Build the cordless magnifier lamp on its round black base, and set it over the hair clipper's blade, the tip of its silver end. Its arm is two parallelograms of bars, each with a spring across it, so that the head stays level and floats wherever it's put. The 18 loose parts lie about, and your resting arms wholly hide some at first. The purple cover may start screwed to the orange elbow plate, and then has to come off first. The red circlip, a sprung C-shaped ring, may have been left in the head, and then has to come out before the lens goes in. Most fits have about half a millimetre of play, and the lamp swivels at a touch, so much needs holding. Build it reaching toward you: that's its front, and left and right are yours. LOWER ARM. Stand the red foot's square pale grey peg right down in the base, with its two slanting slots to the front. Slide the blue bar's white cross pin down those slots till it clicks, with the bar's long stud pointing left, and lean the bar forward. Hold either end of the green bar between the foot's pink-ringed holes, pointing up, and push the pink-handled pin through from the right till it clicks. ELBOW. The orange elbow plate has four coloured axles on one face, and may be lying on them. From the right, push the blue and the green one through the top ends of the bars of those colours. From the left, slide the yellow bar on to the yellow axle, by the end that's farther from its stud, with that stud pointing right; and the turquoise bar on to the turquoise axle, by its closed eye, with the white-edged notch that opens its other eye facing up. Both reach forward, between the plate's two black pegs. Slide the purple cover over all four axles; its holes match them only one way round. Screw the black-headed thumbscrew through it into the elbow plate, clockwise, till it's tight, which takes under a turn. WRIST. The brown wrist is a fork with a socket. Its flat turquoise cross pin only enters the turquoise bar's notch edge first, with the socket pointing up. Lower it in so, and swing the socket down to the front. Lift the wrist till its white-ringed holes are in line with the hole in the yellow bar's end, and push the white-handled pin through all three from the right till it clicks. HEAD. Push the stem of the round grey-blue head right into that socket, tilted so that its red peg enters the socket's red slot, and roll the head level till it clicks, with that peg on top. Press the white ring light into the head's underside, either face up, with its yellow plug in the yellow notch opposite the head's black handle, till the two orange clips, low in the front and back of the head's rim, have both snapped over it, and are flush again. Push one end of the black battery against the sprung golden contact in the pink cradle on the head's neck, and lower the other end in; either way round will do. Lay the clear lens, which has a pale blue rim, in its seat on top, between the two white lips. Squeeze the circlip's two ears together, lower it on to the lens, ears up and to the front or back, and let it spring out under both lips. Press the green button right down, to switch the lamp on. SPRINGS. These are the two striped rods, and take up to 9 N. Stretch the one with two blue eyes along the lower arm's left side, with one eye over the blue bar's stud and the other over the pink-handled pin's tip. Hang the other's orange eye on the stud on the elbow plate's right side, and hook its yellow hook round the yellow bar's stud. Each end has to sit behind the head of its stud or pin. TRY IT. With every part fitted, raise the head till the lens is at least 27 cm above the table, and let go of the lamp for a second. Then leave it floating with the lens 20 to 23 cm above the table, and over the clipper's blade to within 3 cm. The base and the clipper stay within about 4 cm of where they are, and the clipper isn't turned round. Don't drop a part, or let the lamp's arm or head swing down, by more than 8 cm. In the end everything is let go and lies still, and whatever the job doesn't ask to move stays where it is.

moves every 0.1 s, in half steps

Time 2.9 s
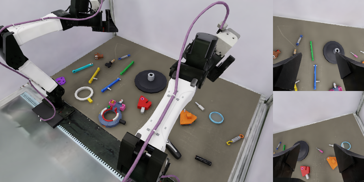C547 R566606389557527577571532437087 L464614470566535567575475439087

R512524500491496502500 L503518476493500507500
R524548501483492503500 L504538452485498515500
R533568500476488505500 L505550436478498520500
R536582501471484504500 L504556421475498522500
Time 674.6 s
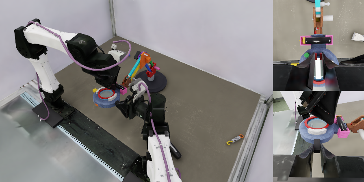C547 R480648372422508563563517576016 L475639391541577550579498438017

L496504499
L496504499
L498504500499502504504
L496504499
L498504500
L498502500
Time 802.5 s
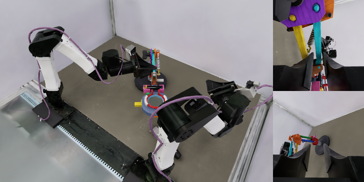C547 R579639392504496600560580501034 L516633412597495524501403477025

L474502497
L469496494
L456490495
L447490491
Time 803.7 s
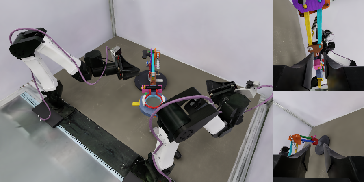C547 R579639392504496600560580501034 L497635411598495518499403477026

L476496477500518500500
L478502479500518502500
L478506479502518502500
L477506481502516502500
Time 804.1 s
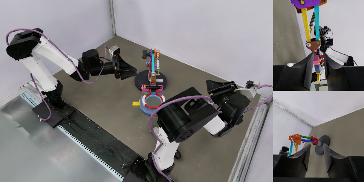C547 R579639392504496600560580501034 L494634410599494513497403478026

L481504482502514502500
L487502483502512502500
L493502484500510502500
L495506487499508504500
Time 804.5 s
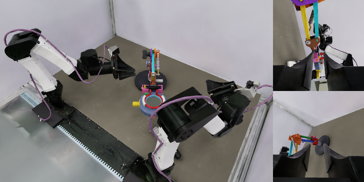C547 R579639392504496600560580501034 L492634409599493510496403477026

L496506489499508504500
L496506489501506504500
L496506491501506504500
L497504493
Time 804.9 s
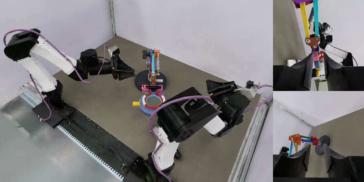C547 R579639392504496600560580501034 L492634409599494508496403478026

L499504496
L500506498
hold
hold
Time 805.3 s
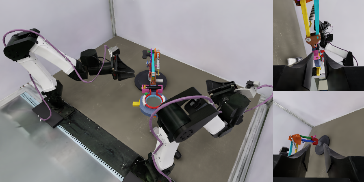C547 R579639392504496600560580501034 L492634408600495507497403478026

hold
hold
hold
hold
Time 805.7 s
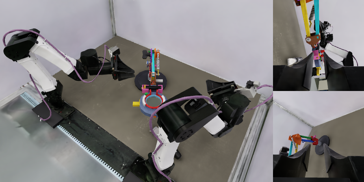C547 R579639392504496600560580501034 L492634408600495507497403478026

hold
hold
hold
hold
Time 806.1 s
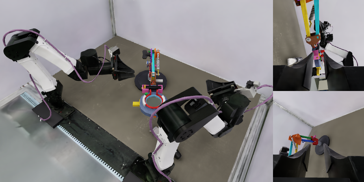C547 R579639392504496600560580501034 L492634408600495507497403478026

hold
hold
hold
hold
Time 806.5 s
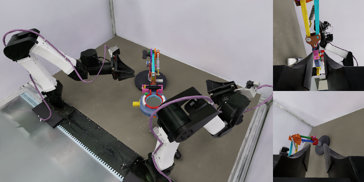C547 R579639392504496600560580501034 L492634408600495507497403478026

hold
hold
hold
hold
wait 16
done
